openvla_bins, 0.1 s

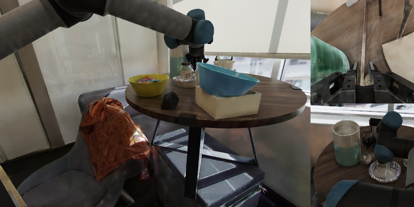R 236 -201 864, 23 59 78, 72 43 -54, 20. Camera 204, -5 -93 -37

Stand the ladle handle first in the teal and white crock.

128 129 129 128 128 128 60
